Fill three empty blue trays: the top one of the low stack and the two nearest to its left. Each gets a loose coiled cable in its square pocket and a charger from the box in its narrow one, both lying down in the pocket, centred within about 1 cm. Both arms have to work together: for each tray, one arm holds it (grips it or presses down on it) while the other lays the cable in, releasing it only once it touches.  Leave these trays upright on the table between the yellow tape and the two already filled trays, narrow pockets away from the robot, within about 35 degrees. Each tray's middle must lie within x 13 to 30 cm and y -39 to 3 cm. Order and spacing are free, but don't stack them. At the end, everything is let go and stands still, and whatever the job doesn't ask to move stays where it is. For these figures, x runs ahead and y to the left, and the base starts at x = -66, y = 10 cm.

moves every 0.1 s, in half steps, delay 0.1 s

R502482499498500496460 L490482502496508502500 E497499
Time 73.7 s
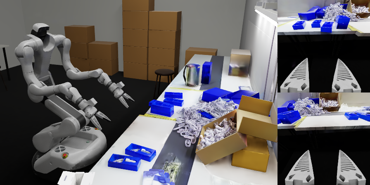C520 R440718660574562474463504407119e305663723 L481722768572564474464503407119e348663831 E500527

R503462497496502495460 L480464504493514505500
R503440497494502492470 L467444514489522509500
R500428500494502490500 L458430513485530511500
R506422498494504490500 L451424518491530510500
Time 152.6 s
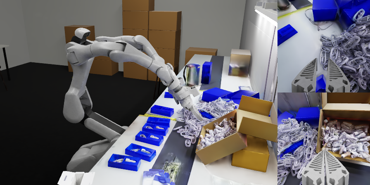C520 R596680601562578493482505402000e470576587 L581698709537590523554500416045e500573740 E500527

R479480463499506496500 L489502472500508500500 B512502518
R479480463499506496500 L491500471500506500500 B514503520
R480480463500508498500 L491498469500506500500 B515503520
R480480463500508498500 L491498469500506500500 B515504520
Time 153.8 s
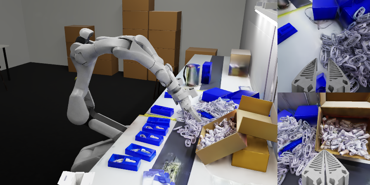C520 R596679600562578493483505402000e477569574 L580699709537590523554500416045e501572741 E500527

R503482490 L499496492 B509502509
R510484495 B506502504
R510486495
R510486496
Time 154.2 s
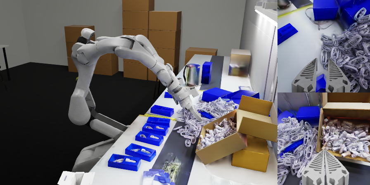C520 R598679602563577494483505402000e478568573 L581699710537590523554500416045e501572742 E500527

R510486496
R508490496
R514498495498510496534
R520506495496518492534
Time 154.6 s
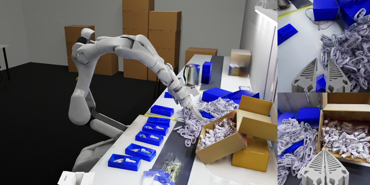C520 R600676600565576491481504402012e480569575 L581698710537590523554500416045e501572742 E500527

R526522503496526490523
R526542503494534490500
R528544503491536488500
R526548503491536488500
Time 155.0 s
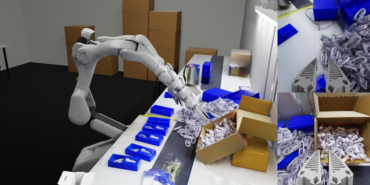C520 R609677598568566469457502410034e487577584 L581698710537590523554500416045e501572742 E500527

R518546505494528492500e537576560
R512542509496520494500e526568549
R500534504498510498500
R494526506
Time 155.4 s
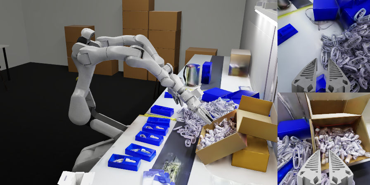C520 R612680598567562459446502416034e492585591 L581698711537590523554500416045e501572742 E500527

R494518506
R494516506
R494516504
R496512502
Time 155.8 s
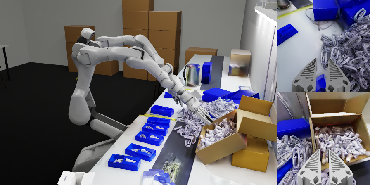C520 R611682598566562459446502416034e492586592 L581698711537590523554500416045e501572742 E500527

R498508502
R498506502
R500504502
hold
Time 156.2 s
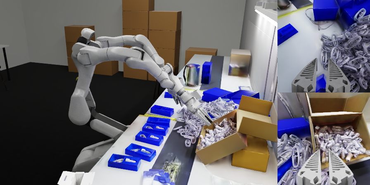C520 R611682599566563459446502416034e492588593 L581698711537590523554500416045e501572742 E500527

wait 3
R508518494504502506495
R514536489507504512495
R511548485507506516495
R510552490507504516500
R506542494504502510500
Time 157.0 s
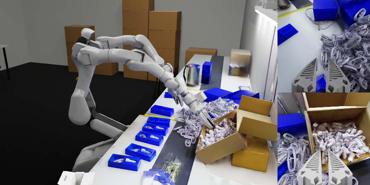C520 R614689596559570460443501418027e493593596 L581698711537590523554500416045e501572742 E500527

R500532498e498538502
R498526502e496534498
R498530498
R498528498
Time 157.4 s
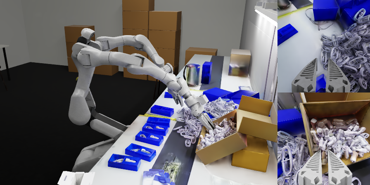C520 R614693595558571460442501418025e493598597 L581698710537590523554500416045e502572742 E500527

R500522502
R500500500500500500500 B500500500
R500500500 B500500500
R510492496
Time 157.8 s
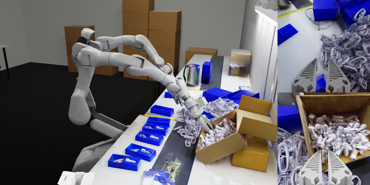C520 R613694595558571460442501419026e492599597 L581698710537590523554500416045e502572742 E500527

R506494500
R504496502
R502498502
R502498502500490498500
R504498502500482498500
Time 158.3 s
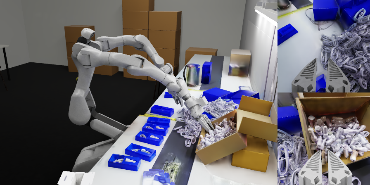C520 R613695596559571461444501417026e492598595 L581698710537590523554500416045e502572742 E500527

R506492498500476498500
R508486496498474498500
R506488494498478498500
R506490496500484498500
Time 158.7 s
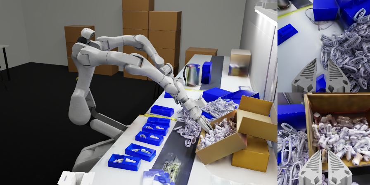C520 R613696596565571471458501409026e490595589 L581698710537590523554500416045e502572742 E500527

R506492496500490498500
R506494494500494498500
R506494496498494498500
R506494496498494498500
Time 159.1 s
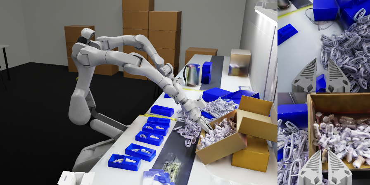C520 R613696596567570475464502407026e488594586 L581698710537590523554500416045e502572742 E500527

R508492496
R508490494
R506490496500498500495
R506490496498498500495
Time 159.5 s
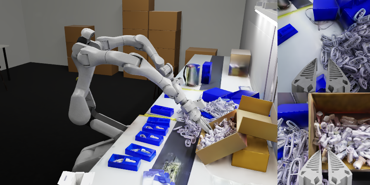C520 R613696597567570477465502406024e488593585 L581698710537590523554500416045e502572742 E500527

R506492496498500498490
R504496498500500500490
R502498500500500500492
R502500500500500500492
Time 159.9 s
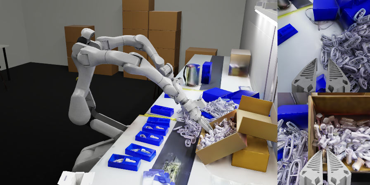C520 R614695596567570476466501406017e488593585 L581698710537590523554500416045e502572742 E500527

R502502500500500500495
R500502500500500500495
R500502500500500500505
hold
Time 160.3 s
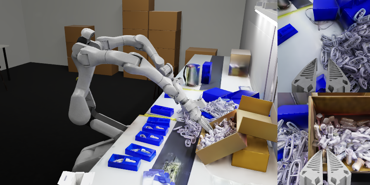C520 R614695596567570476466501406017e488592584 L581698710537590523554500416045e502572742 E500527

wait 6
R496492502
R492482502
R494460500
R496444498
R481442515
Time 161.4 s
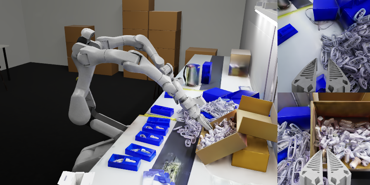C520 R613689597568570476466501406017e487588582 L581698710537590523554500416045e502572742 E500527

R464450532500498502500
R449470553502494502500
R439486563502494500500e487484479
R431498569500494500500e491492484
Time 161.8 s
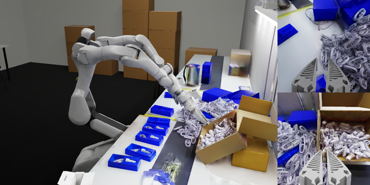C520 R602683606568570478469501405017e485581579 L581698710537590523554500416045e502572742 E500527

R430502574502494502500
R430502574502494500500
R429504570
R425510568500496498500
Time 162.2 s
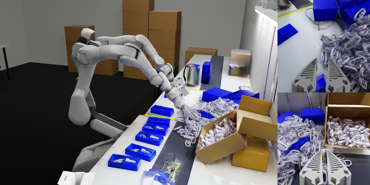C520 R588683620568570481472501404017e485579579 L581698710537590523554500416045e502572742 E500527

R423512568e517482527
R419518568500496500500e524482539
R423510572500494498500
R423514570
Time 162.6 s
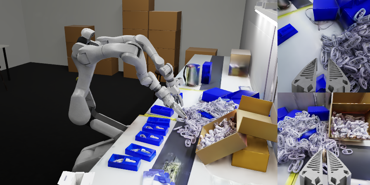C520 R573685633570569483474502403017e488577585 L581698710537590523554500416045e502572742 E500527

R421518570500496498500
R413528570e539486594
R411528572498494500500e540482614
R419526566498494498500
